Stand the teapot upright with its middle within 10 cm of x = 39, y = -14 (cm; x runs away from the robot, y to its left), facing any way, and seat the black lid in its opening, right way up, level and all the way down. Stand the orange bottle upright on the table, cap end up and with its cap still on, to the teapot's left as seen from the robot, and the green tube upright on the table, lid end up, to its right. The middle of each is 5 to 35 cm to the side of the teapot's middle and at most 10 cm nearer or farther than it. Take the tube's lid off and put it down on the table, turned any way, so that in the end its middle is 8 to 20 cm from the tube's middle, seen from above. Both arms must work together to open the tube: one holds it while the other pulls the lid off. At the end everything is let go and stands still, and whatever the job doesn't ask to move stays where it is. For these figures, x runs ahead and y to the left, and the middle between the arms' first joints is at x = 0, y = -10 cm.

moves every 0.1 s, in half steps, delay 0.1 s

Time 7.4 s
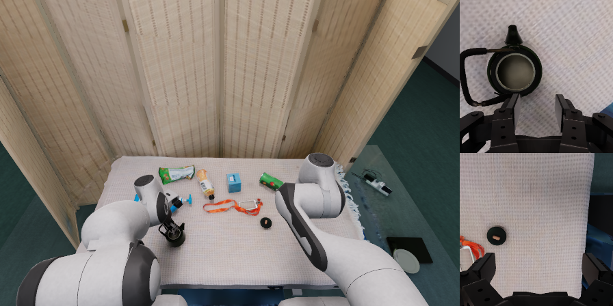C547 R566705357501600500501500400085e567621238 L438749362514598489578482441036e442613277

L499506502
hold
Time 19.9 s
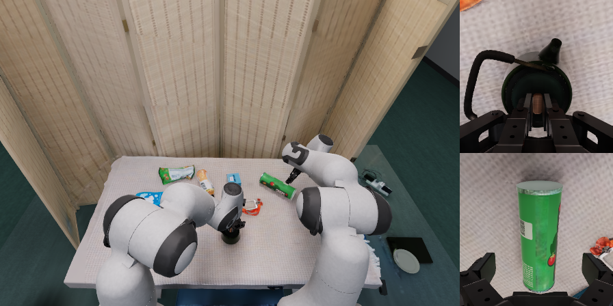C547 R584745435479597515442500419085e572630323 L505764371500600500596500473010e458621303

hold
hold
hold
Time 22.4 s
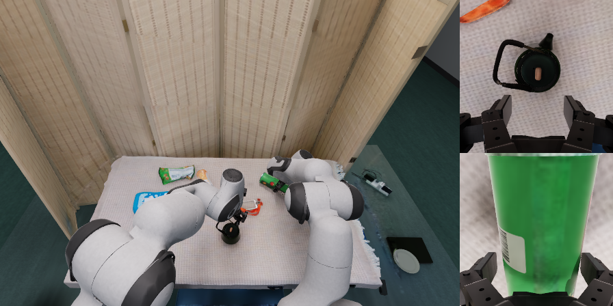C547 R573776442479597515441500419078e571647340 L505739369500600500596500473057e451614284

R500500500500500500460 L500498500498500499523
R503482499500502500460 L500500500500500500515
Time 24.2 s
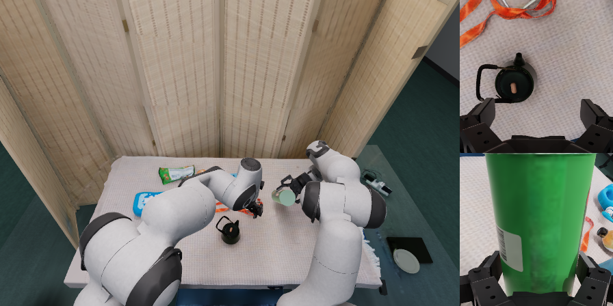C547 R567746402420552469444457571069e581642334 L522727374500600501590500456085e454616288

R486504445446558518490 L611448534497528501500
R489510448448554517490 L616460537497526501500
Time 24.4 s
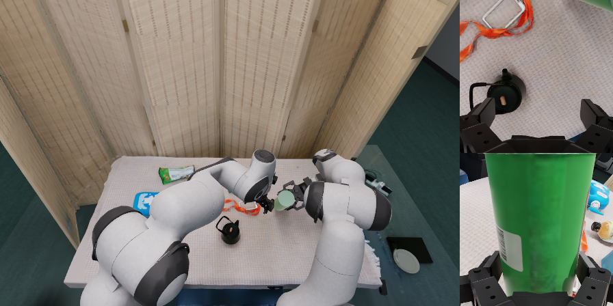C547 R566747396412541477463471588069e583641333 L533721377501600501585500447085e458617293

R488516452450552518490 L618466538497526501500
R491530470465538512490 L609478533497524501500
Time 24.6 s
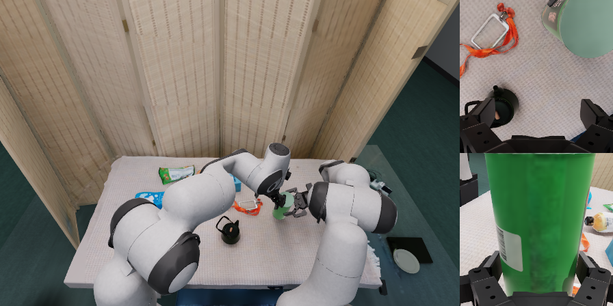C547 R565748391406531487483488598069e585639331 L546717380500600500579500439085e463621299

R495544484479524506490 L595488531499520502500
R498538499493508502490 L569494522500512500500
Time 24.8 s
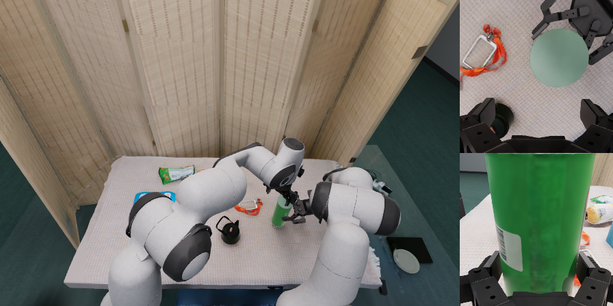C547 R564752387404527496496499600069e586640331 L557715383500600500574500432085e469625306

R498524506 L548496515498508499500
R500508506e490510511 L519498506
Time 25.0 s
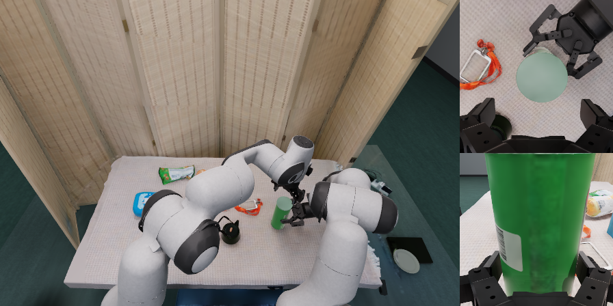C547 R564756387403526498498501600069e586641333 L563715385500600500571500430085e472629310

R500498506e490502505 L505498504
R499498502
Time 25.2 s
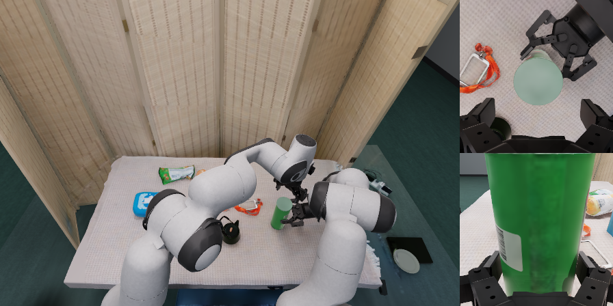C547 R564757387403526498498500600069e586642334 L565715386500600500570499429085e474630311

R501500503
hold
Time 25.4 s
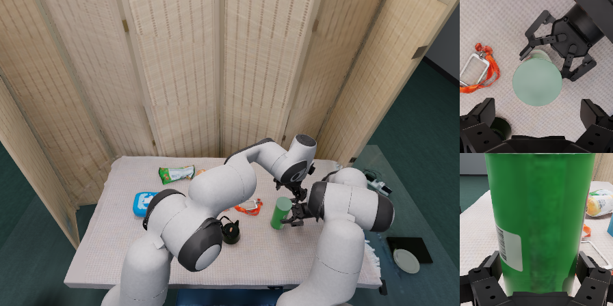C547 R563757387403526497497500600069e585642334 L565715386500600500570500429085e474630311

hold
hold
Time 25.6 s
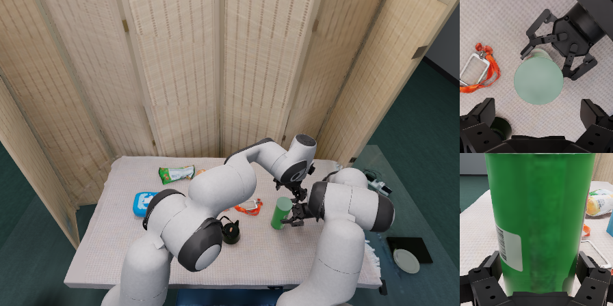C547 R564757387403526498498500600069e585643334 L565715386500600500570500429085e474630311

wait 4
L503520503
L504540506
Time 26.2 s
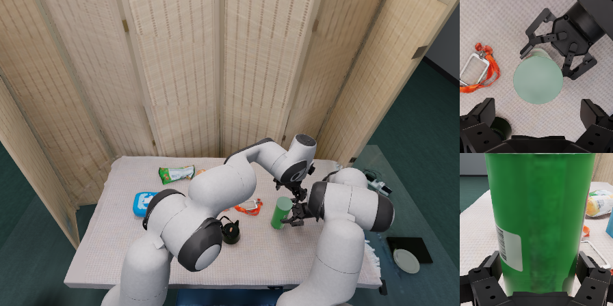C547 R564757388403526498498500600069e585643334 L565715386500600499570499429085e474630311

L508570509
L506584508
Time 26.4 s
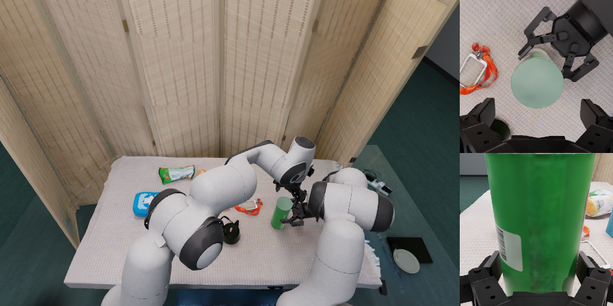C547 R564757388403526498498500600069e585643334 L565720386500600499570499429085e475631312

L503566505
L501542503
